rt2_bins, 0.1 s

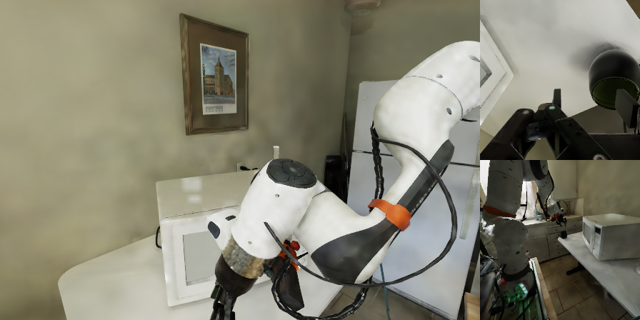R 522 478 226, 42 8 -90, -63 74 -23, 60. Camera 221 721 624, 67 -71 -23, -73 -68 -1

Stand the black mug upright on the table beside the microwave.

0 128 128 128 128 128 128 83
